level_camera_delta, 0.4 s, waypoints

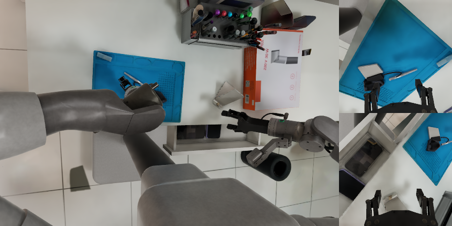R 424 650 -123, -55 83 6, -58 -44 69, 72. L 95 669 -24, 8 100 6, -58 0 81, 72. Camera 892, 31 94 -13, 95 -31 0

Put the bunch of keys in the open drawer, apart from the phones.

R401521552484518512501 L390472519501473500501
